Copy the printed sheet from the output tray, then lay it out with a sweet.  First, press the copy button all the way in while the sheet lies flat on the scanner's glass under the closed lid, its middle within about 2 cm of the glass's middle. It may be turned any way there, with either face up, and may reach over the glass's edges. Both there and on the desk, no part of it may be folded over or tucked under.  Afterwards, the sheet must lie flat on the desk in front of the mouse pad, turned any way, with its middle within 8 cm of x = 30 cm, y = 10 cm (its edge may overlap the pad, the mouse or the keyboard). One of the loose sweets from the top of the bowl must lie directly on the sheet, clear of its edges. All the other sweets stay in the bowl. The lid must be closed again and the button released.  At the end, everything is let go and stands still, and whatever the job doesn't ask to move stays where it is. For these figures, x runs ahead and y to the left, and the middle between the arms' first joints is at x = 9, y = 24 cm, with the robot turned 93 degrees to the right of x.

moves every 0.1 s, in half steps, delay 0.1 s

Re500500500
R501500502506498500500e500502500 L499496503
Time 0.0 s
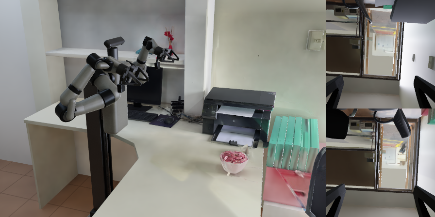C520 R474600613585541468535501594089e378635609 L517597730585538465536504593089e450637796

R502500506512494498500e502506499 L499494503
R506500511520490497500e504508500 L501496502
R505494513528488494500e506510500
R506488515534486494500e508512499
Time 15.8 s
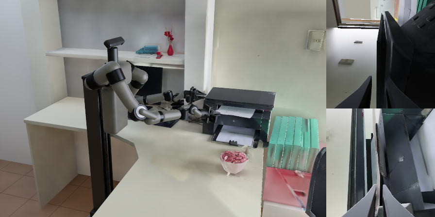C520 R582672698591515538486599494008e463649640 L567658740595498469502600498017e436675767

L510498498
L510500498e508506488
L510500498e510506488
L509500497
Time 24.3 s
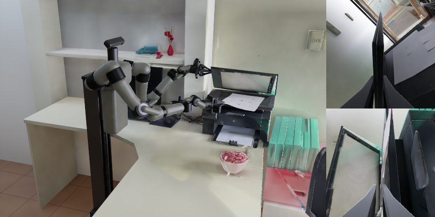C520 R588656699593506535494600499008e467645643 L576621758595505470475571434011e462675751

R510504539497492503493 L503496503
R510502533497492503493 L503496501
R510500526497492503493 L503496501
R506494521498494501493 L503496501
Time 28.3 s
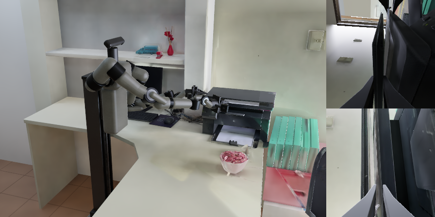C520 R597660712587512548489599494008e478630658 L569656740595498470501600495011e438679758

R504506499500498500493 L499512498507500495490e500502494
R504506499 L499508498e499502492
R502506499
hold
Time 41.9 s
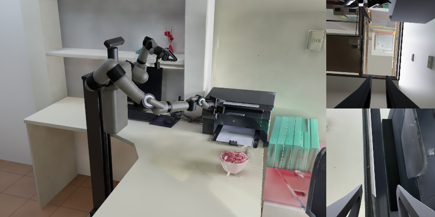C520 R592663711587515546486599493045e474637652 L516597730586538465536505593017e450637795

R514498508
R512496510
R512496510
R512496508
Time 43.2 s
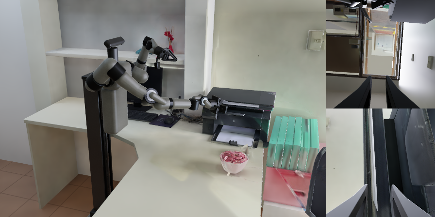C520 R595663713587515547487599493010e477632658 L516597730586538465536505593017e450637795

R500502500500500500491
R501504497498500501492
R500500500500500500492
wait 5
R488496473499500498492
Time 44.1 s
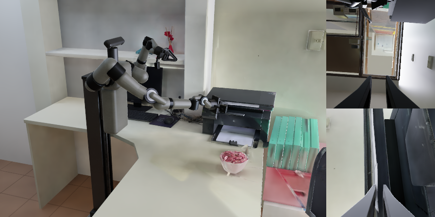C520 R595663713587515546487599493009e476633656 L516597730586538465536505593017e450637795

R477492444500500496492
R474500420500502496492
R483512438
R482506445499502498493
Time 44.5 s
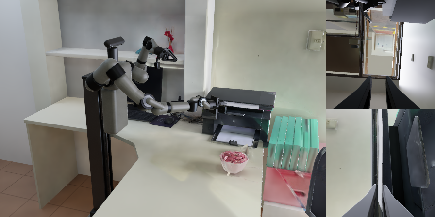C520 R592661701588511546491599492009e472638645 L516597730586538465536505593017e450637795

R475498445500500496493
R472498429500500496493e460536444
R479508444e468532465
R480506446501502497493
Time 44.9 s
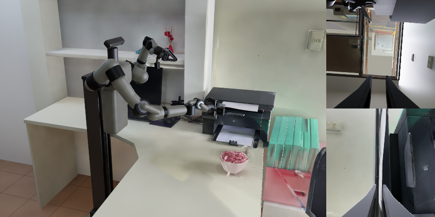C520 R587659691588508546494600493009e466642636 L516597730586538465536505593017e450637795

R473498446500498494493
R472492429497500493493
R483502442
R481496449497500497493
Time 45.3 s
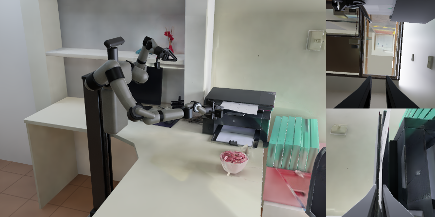C520 R583658679589506546498600490009e460645628 L516597730586538465536505593017e450637795

R474486448493496494493
R474476431490498491493
R484490444492500495493e474502469
R481486449490500491493e474502471
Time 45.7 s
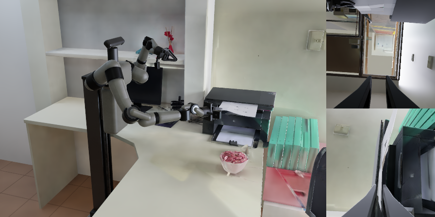C520 R579656670588505547501599486009e455644622 L516597730586538465536505593017e450637795

R476474451486496486493
R473478438484496485493
R478472436480496480493
R480460446477494472493
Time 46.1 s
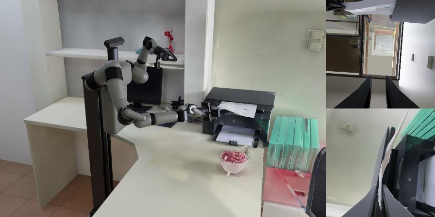C520 R574652658588501548512596476009e449642614 L516597730586538465536505593017e450637795

R483440459479492465493
R483432459480492465493
R477426462496492465493
R470420460509492467493
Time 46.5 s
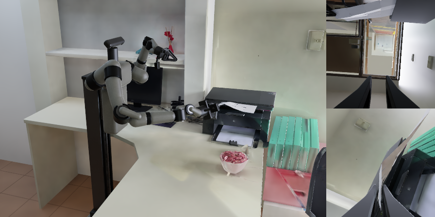C520 R571641651584488553534588467009e445639609 L516597730586538465536505593017e450637795

R466434476524490478493
R462460489534490489493
R461472493538492494493
R461468493538492494493
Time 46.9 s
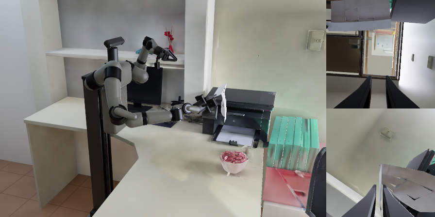C520 R564626647577464553549586488009e441640606 L516597730586538465536505593017e450637795

R476480494524496495493
R490496497508498499493
hold
hold
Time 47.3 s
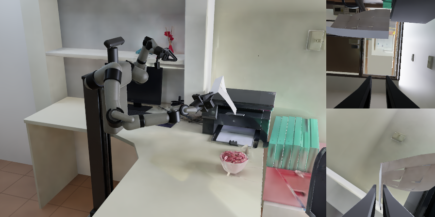C520 R561624646576458550550586497009e438642606 L516597730586538465536505593017e450637795

hold
hold
hold
hold
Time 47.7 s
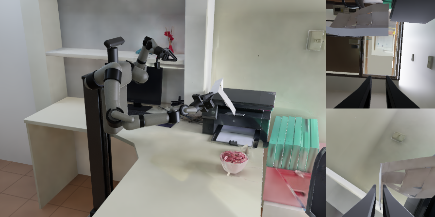C520 R561624646576458550550586497009e437642606 L516597730586538465536505593017e450637795

hold
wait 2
R470500507500494500493
R442500515500488500493
R433504514500488500493
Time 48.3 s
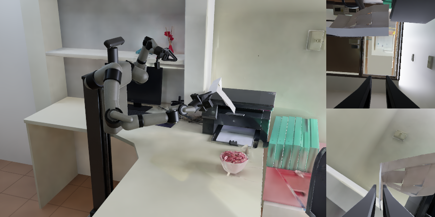C520 R556623648573457553551586500009e434642605 L516597730586538465536505593017e450637795

R433510510501490502493
R430508513501488502493e444508487
R433508514498488501493e447508490
R435518514499488503493
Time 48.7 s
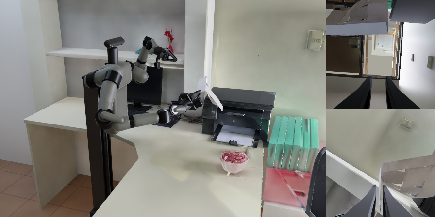C520 R542622651568456559551586504009e423641601 L516597730586538465536505593017e450637795

R431524515500488506493
R434518512500488504493
R433522514500488504493
R432526512500488506493
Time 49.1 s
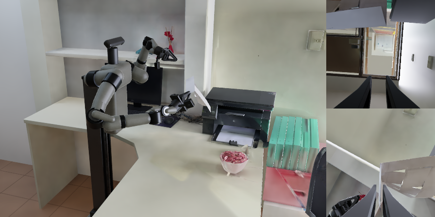C520 R528625654563458565549587509009e413639598 L516597730586538465536505593017e450637795

R433528514500488506493
R444536521498488507493e462486495
R450546531498488507493
R457546533498488507493
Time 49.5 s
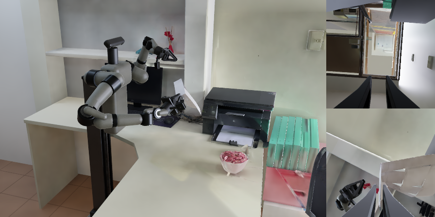C520 R517630657560460570545589513009e406635596 L516597730586538465536505593017e450637795

R471552536498490505493
R486556544498490505493
R493556545500490506493
R498556541498492505493e515534518
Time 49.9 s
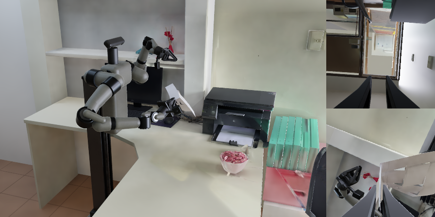C520 R511639666554462575541590515009e405640598 L516597730586538465536505593017e450637795

R497558544498492505493e515532518
R495554544497492503493
R499550543497492503493
R497554548497492503493
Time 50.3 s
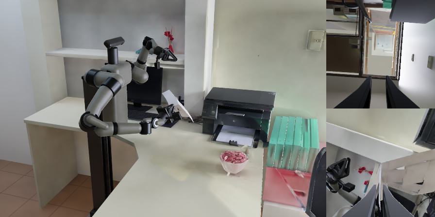C520 R510652675551465579536592517009e407648603 L516597730586538465536505593017e450637795

R496554546497492503493
R495552544498492505493
R493558545496490508493
R493556543496490506493
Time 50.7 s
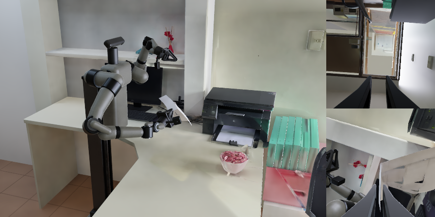C520 R509663684547469582532593517009e409653607 L516597730586538465536505593017e450637795

R482558532490492508493
R471562526485494512493
R467566521484494514493
R461568515481494518493
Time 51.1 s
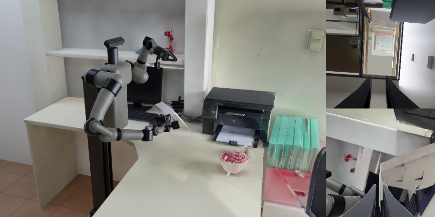C520 R504673689545478586525596512009e409655609 L516597730586538465536505593017e450637795

R457568510479496518493
R455568506479496518493
R452562507481496518493e486478486
R450562504479496518493e486476484
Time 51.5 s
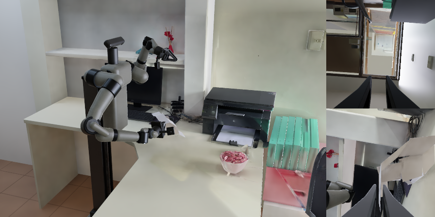C520 R496686690544494589512599500009e406653607 L516597730586538465536505593017e450637795

R453560500477498517493
R454554498476500515493
R444556499477500517493
R444556498479500518493
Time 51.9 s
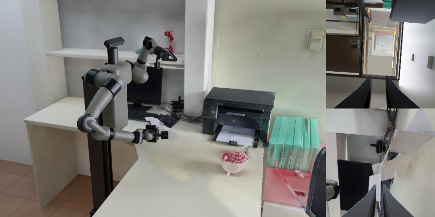C520 R486697690543513590501599485009e403648605 L516597730586538465536505593017e450637795

R447552494478500517493
R452546497478500515493
R463538497481500513493
R469530497485500512493
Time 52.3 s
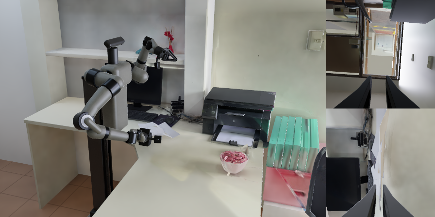C520 R477705689540530587490596472009e400645603 L516597730586538465536505593017e450637795

R474526495486500509493
R475524496486500509493
R486516497491500505493e504488494
R489512500493500503493e506488493
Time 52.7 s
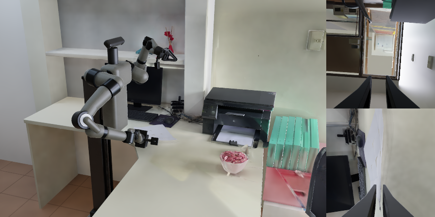C520 R472709689537538585484593466009e399643602 L516597730586538465536505593017e450637795

R492512495492500501493
R494514489490502502493
R489516493491500503493
R490516495491500505493
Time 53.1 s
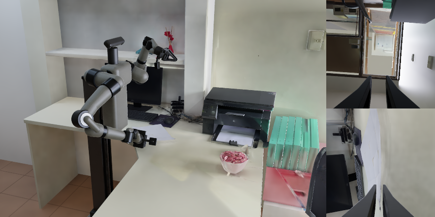C520 R470710689537541584483591463008e399642602 L516597730586538465536505593017e450637795

R490514495491500505493
R490510497493500503493
R497506497
hold
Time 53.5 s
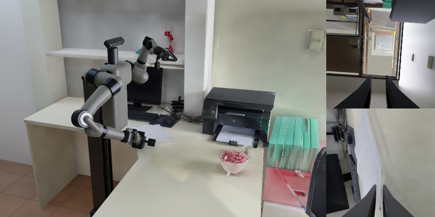C520 R468712688536545582481589459009e399642602 L516597730586538465536505593017e450637795

hold
R499504498
hold
hold
hold
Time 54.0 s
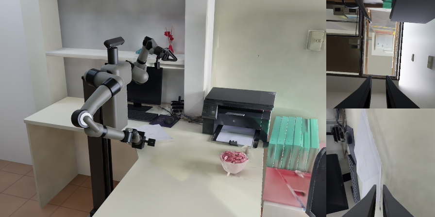C520 R468713688536546582481589459009e399642602 L516597730586538465536505593017e450637795

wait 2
R500500500500500500518
R500500500500500500518
R500500500500500500515
hold
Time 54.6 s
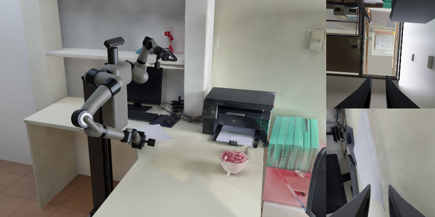C520 R468713688536546581481589458024e399642602 L516597730586538465536505593017e450637795

hold
hold
hold
R495486474
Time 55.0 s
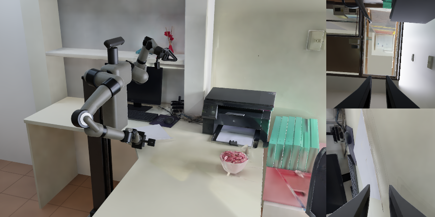C520 R468713688536546581481589458024e399639601 L516597730586538465536505593017e450637795

R489470448497500499500
R486462433
R493476458
R520478463492500495500
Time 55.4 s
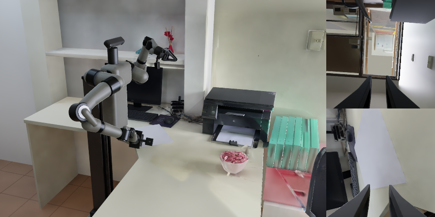C520 R465709679535548581481588456024e398631597 L516597730586538465536505593017e450637795

R544468464488500490500
R559460452482500487500e523454487
R535478468489500493500e521464492
R539476473488500492500
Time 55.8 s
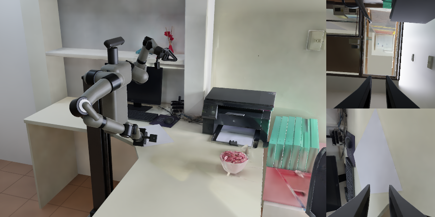C520 R474702672538552576488585448024e401623595 L516597730586538465536505593017e450637795

R549478465486500490500
R560468461483500489500
R542476476488500492500
R539478479489498493500
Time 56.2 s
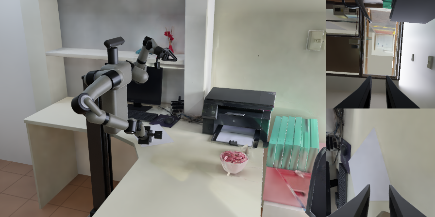C520 R481699665541557571491580440024e404620594 L516597730586538465536505593017e450637795

R547474472486498492500
R563464464482498487500e526478497
R542478474488500492500e523476498
R540478476488500492500
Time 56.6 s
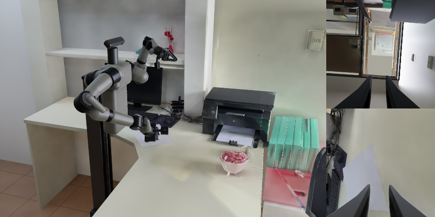C520 R491693659545562564497573432024e407617594 L516597730586538465536505593017e450637795

R551474470486500490500
R560470461483498489500
R542474476489498493500
R539476479489500493500
